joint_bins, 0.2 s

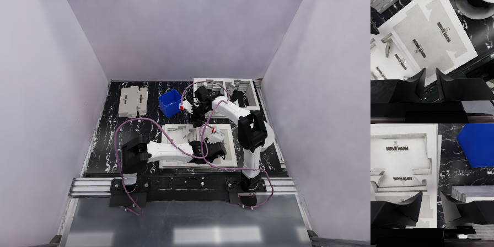R joints 31 113 92 -50 -29 -53, 345 -32 97, -1 55 -84, 100 0 -1, 55. L joints -79 106 77 -29 -30 -37, 151 -105 97, 58 -35 -74, -52 -85 -1, 30. Camera -191 35 956, 52 -2 -85, 0 -100 2

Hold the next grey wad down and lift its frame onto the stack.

128 128 127 129 128 128 156 129 129 128 129 128 129 87
